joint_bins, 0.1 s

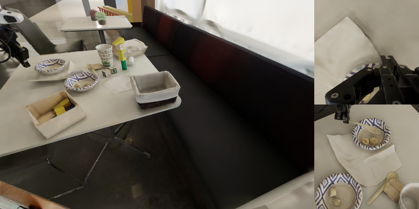R joints 29 20 -3 -127 2 149 26, 500 241 81, 2 1 -100, 5 100 1, 8. Camera 113 -508 381, 71 17 -69, 27 -96 3

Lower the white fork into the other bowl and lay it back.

127 124 125 123 129 129 135 0
